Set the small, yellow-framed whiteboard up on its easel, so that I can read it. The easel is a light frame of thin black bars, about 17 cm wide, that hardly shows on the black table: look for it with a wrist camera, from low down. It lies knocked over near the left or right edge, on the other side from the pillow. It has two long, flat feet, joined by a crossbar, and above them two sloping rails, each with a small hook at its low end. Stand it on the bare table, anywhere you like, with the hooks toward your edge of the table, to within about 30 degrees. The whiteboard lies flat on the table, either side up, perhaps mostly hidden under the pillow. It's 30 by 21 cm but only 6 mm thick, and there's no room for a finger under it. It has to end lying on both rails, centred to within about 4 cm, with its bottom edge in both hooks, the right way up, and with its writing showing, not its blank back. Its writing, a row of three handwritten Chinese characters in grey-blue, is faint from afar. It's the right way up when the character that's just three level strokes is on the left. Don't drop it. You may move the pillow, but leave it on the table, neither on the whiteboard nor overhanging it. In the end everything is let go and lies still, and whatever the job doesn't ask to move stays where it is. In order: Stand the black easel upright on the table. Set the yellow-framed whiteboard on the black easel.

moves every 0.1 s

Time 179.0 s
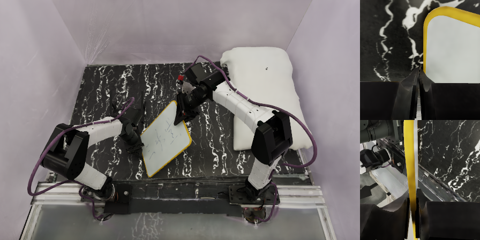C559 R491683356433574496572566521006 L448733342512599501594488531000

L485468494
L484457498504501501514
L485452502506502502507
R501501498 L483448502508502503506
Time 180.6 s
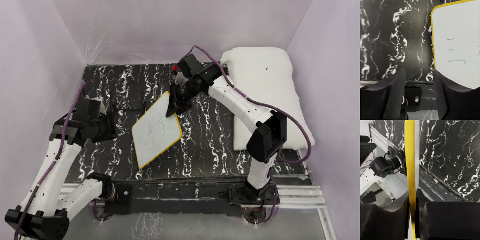C559 R483673359431572503571567522006 L427686345504585553598486515041

R445473518508498526495 L474452511522504510509
R450472520508498527495 L477454511521504509507
R451475523509497528495 L479451511523505508506
R452480523508495528495 L480448513524505508505
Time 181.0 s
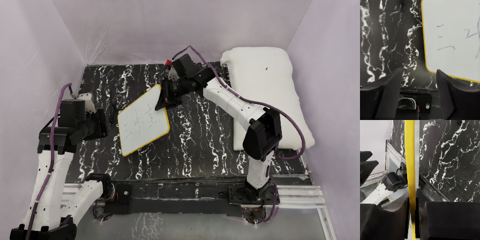C559 R472672368421560511561575525006 L420677346498576565599491513052

R455481521508494527495 L483449515524506507500
R458483524509494528495 L485446517525507507500
R462483527510494528495 L486444517526508508500
R465481529511494528495 L486444517526508508500
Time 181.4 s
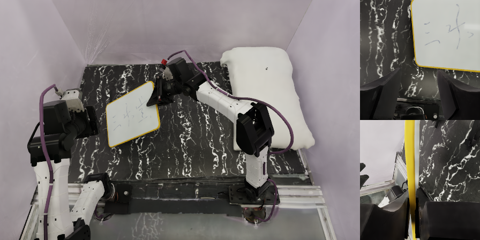C559 R462677376413548514550582527006 L414667347496563577599493511053

R469482532512494528495 L486442517527508508500
R474484535513494528495 L487441516527509509500
R478484537514495528495 L488439515528510510500
R481485538514495527495 L495448513523510509500
